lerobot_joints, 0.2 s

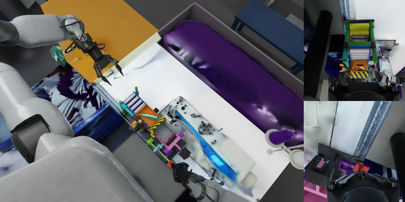R joints 34 50 -129 119 -146 7 -6, 240 -68 50, 3 52 -85, -91 -34 -24, 0. L joints 77 11 -6 -85 121 38 -71, 303 380 245, 2 -80 -61, 100 2 1, 73. Camera 137 -34 1086, 24 25 -94, 73 -69 0
{"right_j1.pos": 34.2, "right_j2.pos": 49.7, "right_j3.pos": -128.6, "right_j4.pos": 118.9, "right_j5.pos": -146.1, "right_j6.pos": 6.8, "right_j7.pos": -6.2, "right_grip.pos": 0, "left_j1.pos": 76.7, "left_j2.pos": 10.6, "left_j3.pos": -6.2, "left_j4.pos": -85.1, "left_j5.pos": 120.9, "left_j6.pos": 37.6, "left_j7.pos": -70.5, "left_grip.pos": 81}

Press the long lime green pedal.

{"right_j1.pos": 33.7, "right_j2.pos": 51.0, "right_j3.pos": -129.3, "right_j4.pos": 118.0, "right_j5.pos": -145.7, "right_j6.pos": 6.2, "right_j7.pos": -7.0, "right_grip.pos": 0, "left_j1.pos": 76.7, "left_j2.pos": 10.6, "left_j3.pos": -6.2, "left_j4.pos": -85.1, "left_j5.pos": 120.9, "left_j6.pos": 37.6, "left_j7.pos": -70.5, "left_grip.pos": 80}
